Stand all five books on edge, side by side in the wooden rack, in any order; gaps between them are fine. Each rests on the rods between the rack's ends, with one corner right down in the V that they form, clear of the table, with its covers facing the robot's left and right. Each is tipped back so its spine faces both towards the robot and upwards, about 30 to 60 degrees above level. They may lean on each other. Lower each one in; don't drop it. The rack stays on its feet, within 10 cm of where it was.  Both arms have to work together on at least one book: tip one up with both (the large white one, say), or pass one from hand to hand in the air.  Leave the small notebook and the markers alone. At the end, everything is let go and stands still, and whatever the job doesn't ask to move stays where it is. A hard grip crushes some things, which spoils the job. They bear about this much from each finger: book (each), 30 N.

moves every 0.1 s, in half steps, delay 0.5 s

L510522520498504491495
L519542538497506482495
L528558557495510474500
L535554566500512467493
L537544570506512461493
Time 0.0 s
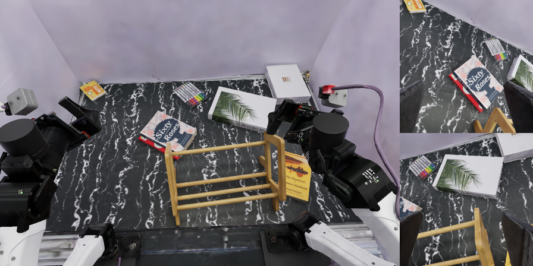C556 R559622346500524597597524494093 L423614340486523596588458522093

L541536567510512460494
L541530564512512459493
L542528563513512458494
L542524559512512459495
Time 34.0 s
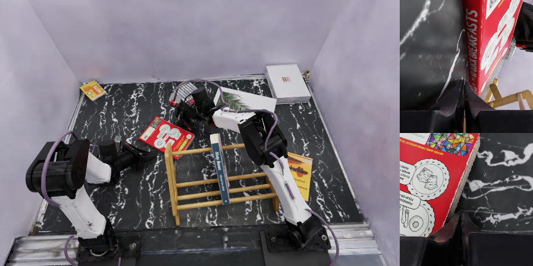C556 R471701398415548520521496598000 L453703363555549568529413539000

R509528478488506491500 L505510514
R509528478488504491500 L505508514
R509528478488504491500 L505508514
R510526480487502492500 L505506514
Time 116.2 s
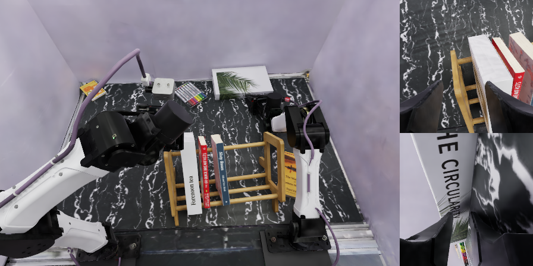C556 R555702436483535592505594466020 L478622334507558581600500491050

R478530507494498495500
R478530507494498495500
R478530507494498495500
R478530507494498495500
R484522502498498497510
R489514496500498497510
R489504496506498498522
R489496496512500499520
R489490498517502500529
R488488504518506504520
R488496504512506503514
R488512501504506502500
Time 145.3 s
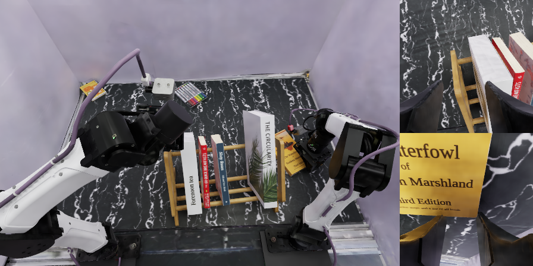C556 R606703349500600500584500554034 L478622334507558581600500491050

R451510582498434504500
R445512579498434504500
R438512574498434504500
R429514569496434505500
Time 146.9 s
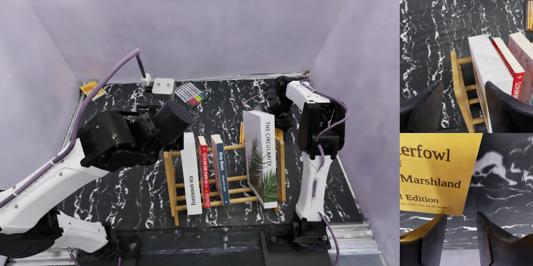C556 R585701393501600503496497600034 L478622334507558581600500491050

R454524502493478508500
R456524501493480508500
R460524497492484506500
R466526495492486506500
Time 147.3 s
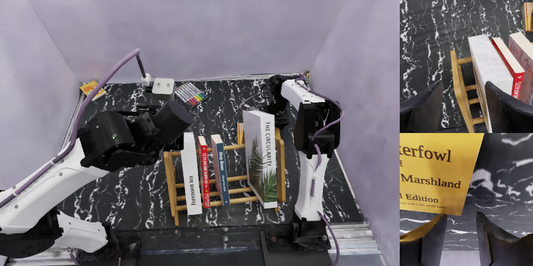C556 R581701395501600503487497599034 L478622334507558581600500491050

R470526493492490506500
R473526490492490506500
R473526490494492505500
R474526492495492506500
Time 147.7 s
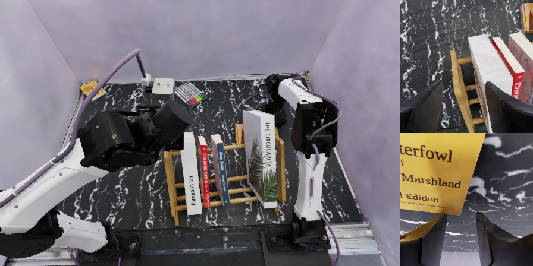C556 R579701397500600503482497598034 L478622334507558581600500491050

R476524491495494506500
R477524490493496508500
R480524487493496508500
R480524487493498508500
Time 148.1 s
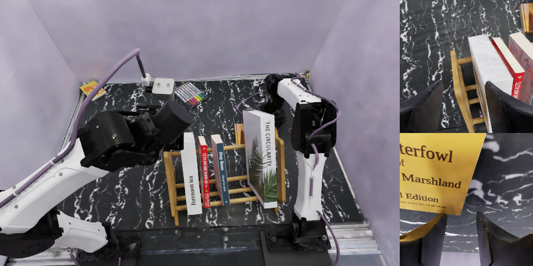C556 R578701397500600503480498598034 L478622334507558581600500491050

R480524487493498508500
R480524487493498508500
R480524487493498508500
R480524487493498508500
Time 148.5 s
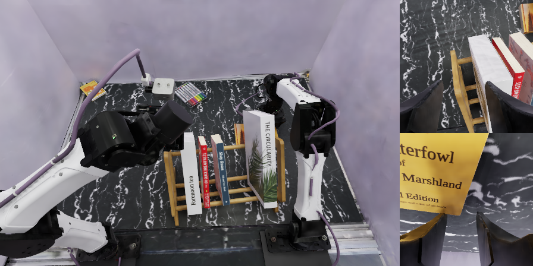C556 R578701397501600503478498598034 L478622334507558581600500491050

R480524487493498508500
R480524487493498508500
R480524487493498508500
R501494492493498508491
R522462493493498508491
R527448470493508508482
R535436446496522505483
R545432416496532501487
R544428422499532498500
R538432447500574497500
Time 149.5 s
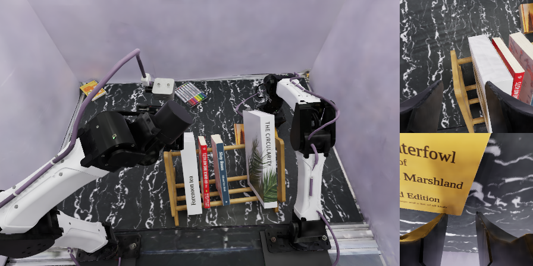C556 R577701397500600501476499597026 L478622334507558581600500491050

R532448473502616496500
R530468480498652497500
R529476486495672496500
R530484483492682499500
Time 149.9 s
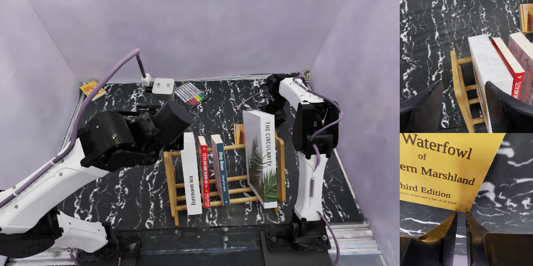C556 R578697390496600497482502598009 L478622334507558581600500491050

R529486478489688498500
R525482476489690498500
R523478480490690497500
R520478483490690497500
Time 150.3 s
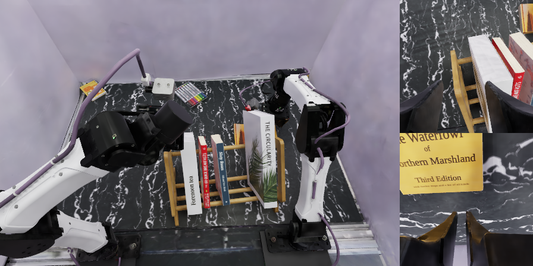C556 R579692389495600501532500595009 L478622334507558581600500491050

R520478487492690496500
R513482480499652506500
R505486474508614514500
R498484464519582518500
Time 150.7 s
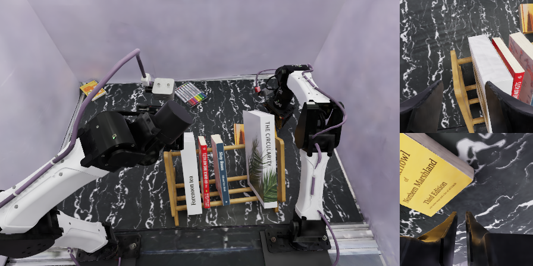C556 R580693388495600500591505541009 L478622334507558581600500491050

R497464480533566520500
R499454498544558519500
R501460504546554521500
R501470502544552522500
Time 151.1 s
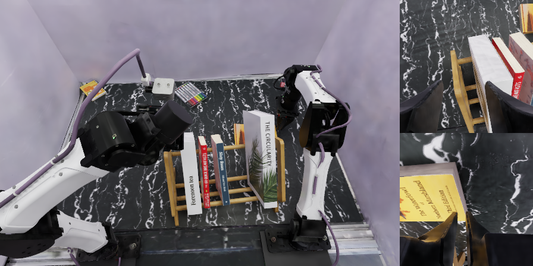C556 R580696383492600496595507470009 L478622334507558581600500491050

R500476500542552523500
R500474500542550523500
R501470502542550523500
R501468504544550525500
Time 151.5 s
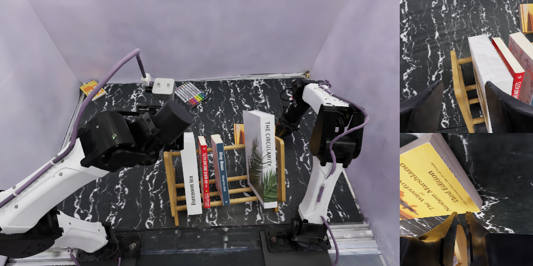C556 R576695374481598507583520448009 L478622334507558581600500491050

R502470503544550525500
R502472503542550523495
R503472508541546522495
R509470518535538514494
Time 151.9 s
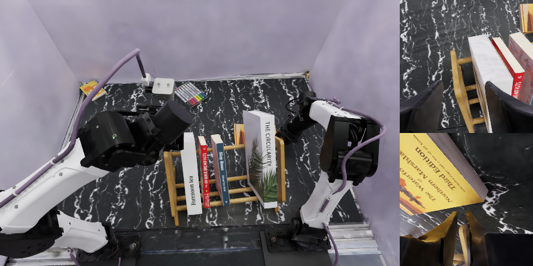C556 R572697368471593523568537436009 L478622334507558581600500491050

R512474526529530508500
R516480528524524505500
R514488519518520501500
R514492512516518501500
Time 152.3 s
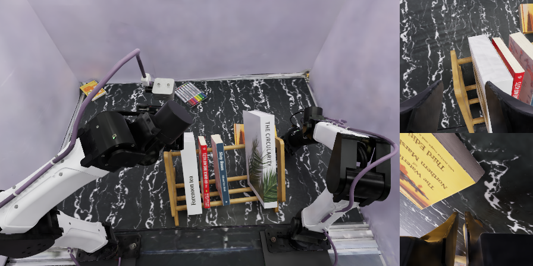C556 R568698362466585540550552431000 L478622334507558581600500491050

R513490510516516498500
R513490510516516498500
R513488510516514498500
R514484515515512496500
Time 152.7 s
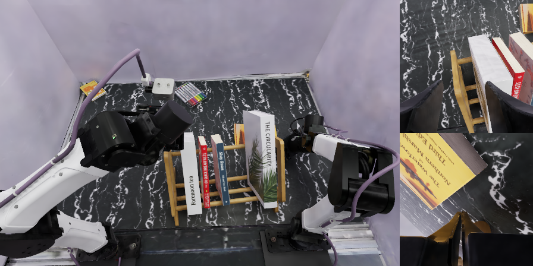C556 R567698363466580549541559431000 L478622334507558581600500491050

R518480517515512496500
R518478517512510496500
R518480514512510496500
R517480512510510497500
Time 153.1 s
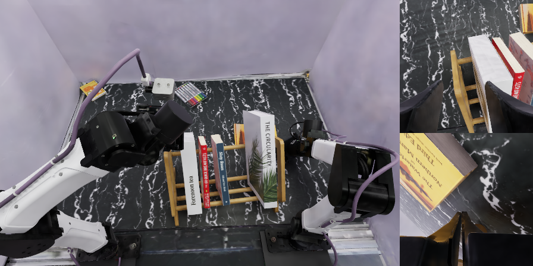C556 R566700362466579551538561430000 L478622334507558581600500491050

R517482510509510496500
R514490509506508495500
R511498504502506496500
R510506500
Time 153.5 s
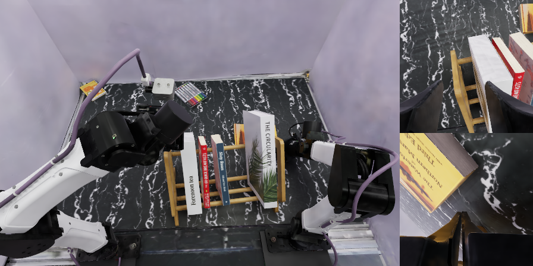C556 R566700363466578552537562431000 L478622334507558581600500491050

R509506498
R506506498
R502504499
hold
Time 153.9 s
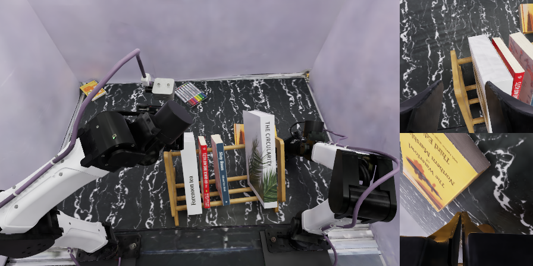C556 R567697364468576557536565434000 L478622334507558581600500491050

hold
hold
R497518500 L513512518494498495500
R494536502 L527522532490496490500
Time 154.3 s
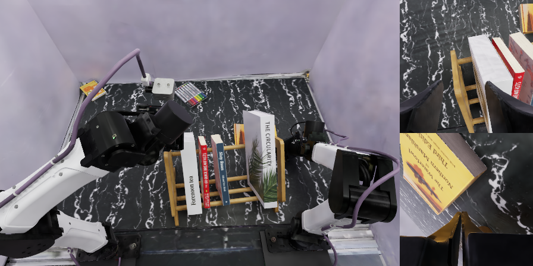C556 R568698364470576557536565433000 L478622334507558581600500491050

R492544503 L543536550482494483493
R493544508 L558544564479492478493
R495528514 L558536557479494476494
R496512521 L562530559480496470493
R493508520 L562526559482496466493
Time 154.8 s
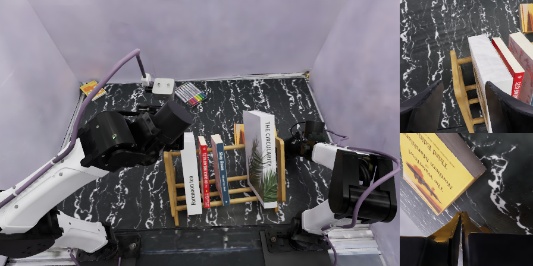C556 R568699364470576557536565433000 L479623335507559580600500492050

R493510518 L562528566481494464495
R495512524500494500500 L564534572481494464494
R499512528501490502500 L565536574481496464494
R501512532501488502500 L563534573482496463495
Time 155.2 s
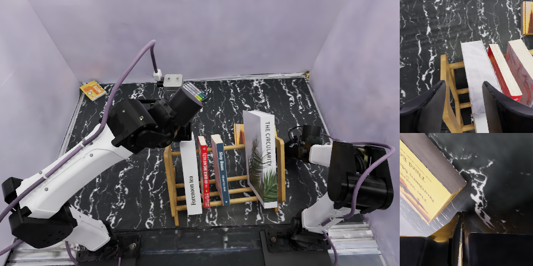C556 R568704365470576557535565432000 L484632344505568573600495497041

R504512539503482500500 L561532574484496462494
R506512548504478499500 L559530576484496462495
R509512558507474500500 L559530578484498462500
R504512559507472500500 L555532579486498461494
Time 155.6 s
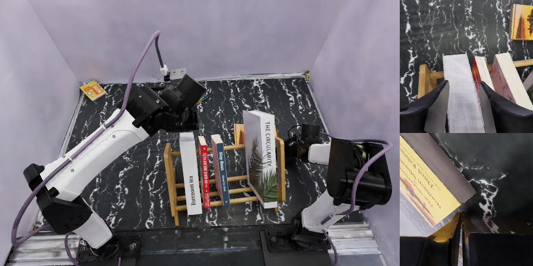C556 R567704368468574559534567434000 L491639354510574566599484503032

R500512557507470500500 L552534579486498461494
R495514554506470501500 L551534577486498461500
R488514551507470502500 L550532580487500460494
R483514550505470504500 L550534580487500460494
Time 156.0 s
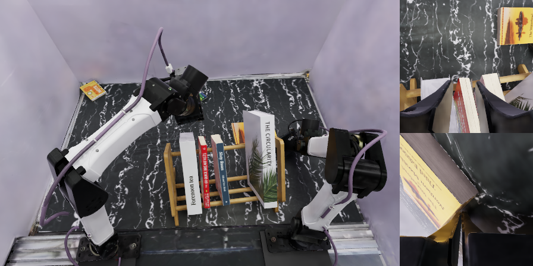C556 R567704375460571559537571439000 L496647365516579559596473509027

R478514547504470505500 L546536578487500460500
R473514548504468505500 L543536578487500460494
R465514544504468505500 L542536576489502458494
R460514543505466506500 L539536576489502458500
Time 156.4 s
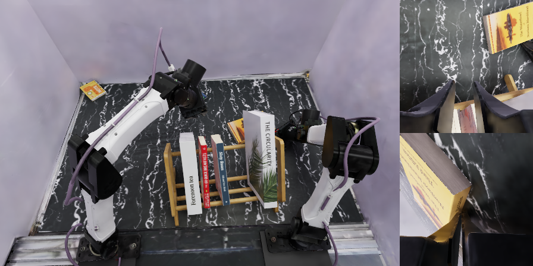C556 R568704386453566558542575448000 L501656377524581553591463515021

R450514537503466508500 L537540572489504458495
R445514536502466509500 L537542572489504458500
R442514533502466509500 L536542568488506457500
R439514528502466509500 L535546564489508456495
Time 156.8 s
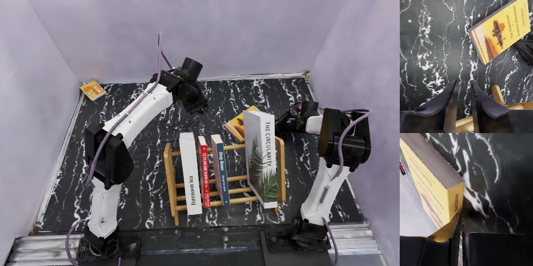C556 R567704396444562555544578456000 L504666388534582547585452521012

R435514524500466510500 L536546558489508456495
R438514517500468510500 L533544550490510457500
R446516508499472508500 L531526542494508462500
R453516498498476507500 L529516528499508468500
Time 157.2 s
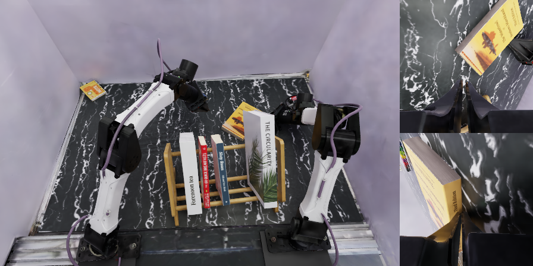C556 R562704405436558550546582466000 L507677398545579541578443526005

R461516492496480505500 L523506518500508473500
R463516490496482505500 L522502516502508476500
R464516489495484504500 L517510512500506480500
R464516489495486504500 L511518512498506484500
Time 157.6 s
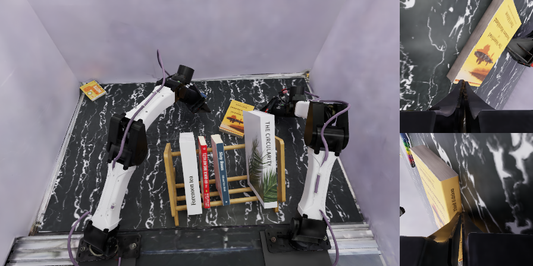C556 R556704411428553545546585474000 L509689405556575535569434530000

R467516490495486504500 L509516508499504486500
R469516488495486504500 L506512508499504486500
R470516490495486504500 L507508510499504486500
R470516490497488502500 L506514505498504487500
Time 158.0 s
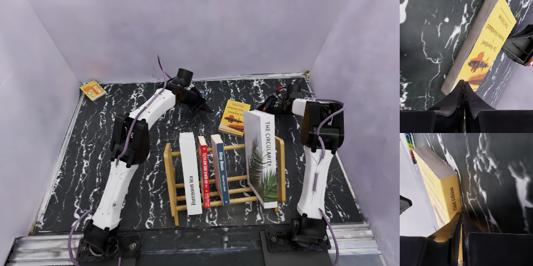C556 R554704412425552542546586476000 L512692407562571533565430529000

R470516490497488502500 L504520502496504488500
R472516489497488502500 L503516500496504491500
R473516490497490502500 L503508500497504490500
R474516489497490502500 L502508499496504491500
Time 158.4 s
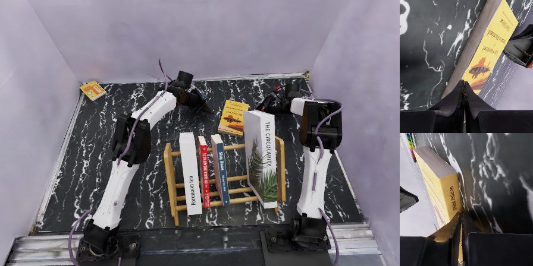C556 R553704413424551540546586477000 L513693408564569534563428528000

R476516488496490501500 L502506499496504491500
R476516488496490501500 L500508497496504491500
R479516488496492501500 L499506498497504492500
R483516488496494501500 L500504500497504492500
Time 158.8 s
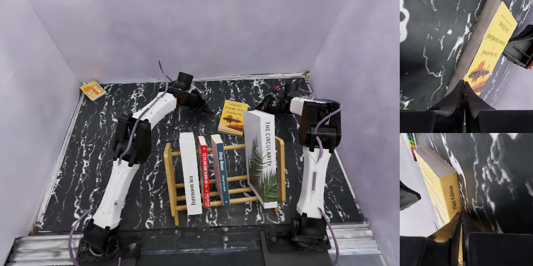C556 R552704413423551539545586478000 L513695409565568533562427528000

R492516489 L499504498
R498514491 L502504496
R502514493 L503498498
R504514495495502496500 L504494499
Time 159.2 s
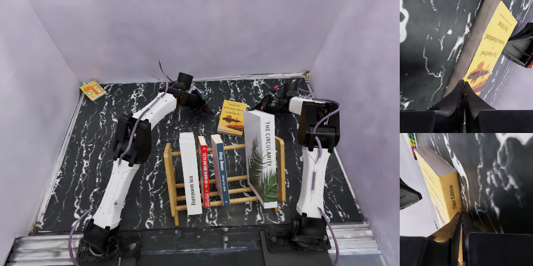C556 R550704413422550538545587480000 L513696409567567532561426528000

R504514495 L503496500
R504514495 L503496500
R502512496 L503496500
R502512496 L501496502
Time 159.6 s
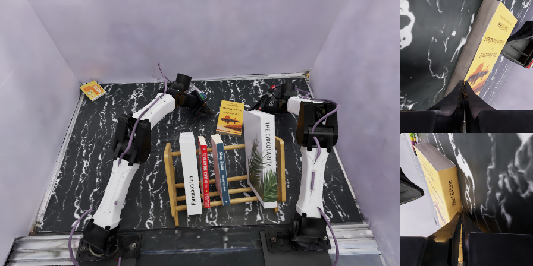C556 R549704412421549536545587481000 L513697409568566530560425529000

R502512496
R502510496 L501496502
R502510496
R502510496
R502510496 L501496502
R502510496
R502510496
R502510496
R502510496
R502510496
R502510496
R502510496
R506506478498492501500 L502518499500494503500
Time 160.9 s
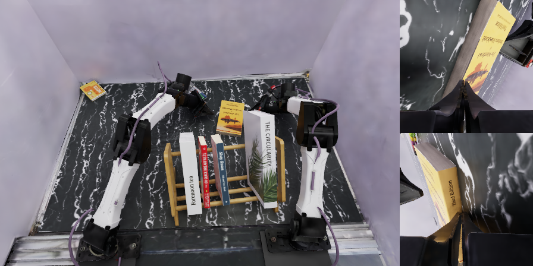C556 R549704412421549536545587481000 L513696409569566531560425528000

R510500460499482506500 L504532502500490500500
R511508444499482506500 L507548502500486500500
R514512442500486503500 L507552502500484500500
R516514455501494502500 L511532504503486500500
R514514469 L516514505506490498500
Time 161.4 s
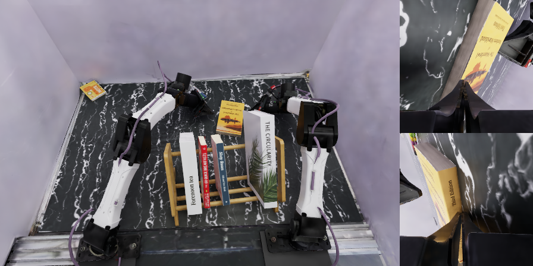C556 R549704412420549536545587481000 L513696409569566531559425528000

R510514487500502493500 L518504504506494498500
R508512497498504491500 L520508500
R502510499498504491500 L520514497
R503510500498506491500 L515516496
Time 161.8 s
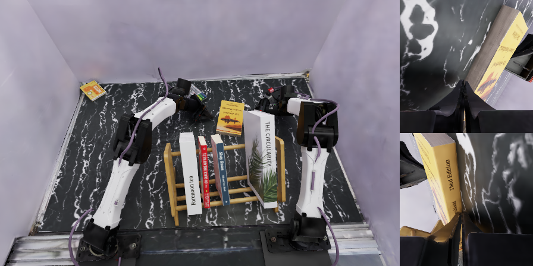C556 R547704405415544528542590485000 L513704409566567533558426533000

R498510501498506491500 L514520495
R494510502498506491500 L510526497
R491510502498504491500 L509528498
R487510502498504491500 L506528498
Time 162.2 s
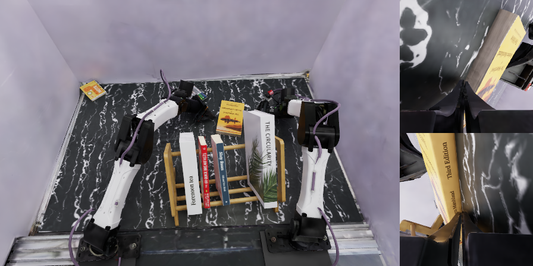C556 R547704403414543527541590486000 L515703410566566536557425532000

R484510505498504491500 L505524496
R484510505498504491500 L503518498
R485510504498504491500 L503518498
R485510504498506491500 L503518498
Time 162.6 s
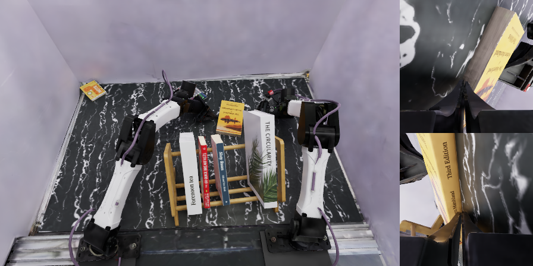C556 R547704403414543528541590486000 L517704409566565537557424532000

R485510504498504491500 L505518496
R485510504498504491500 L504518495
R485510504498504491500 L504518495
R485510504498504491500 L504518492
R485510504498504491500 L504518489
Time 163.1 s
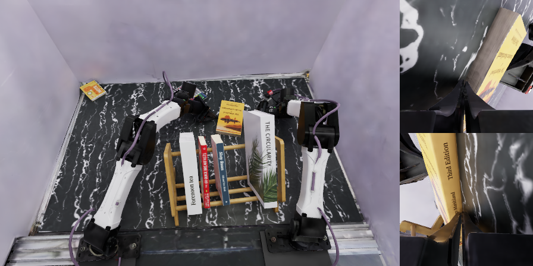C556 R547704403414543528541590486000 L517704410566565537557424532000

R487510502498504491500 L502518489
R487510502498504491500 L503518488495502504500
R487510502498504491500 L502518486495502504500
R487510502498504491500 L502518486494502505500
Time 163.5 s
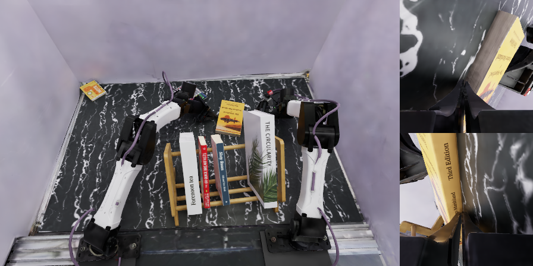C556 R546704404414543528541590486000 L517704411566564539556423532000

R487510502498504491500 L502518486494502505500
R487510502498504491500 L501518484494502505500
R487494502498504491500 L502518486492502503500
R487480502498504491500 L502516486492502503500
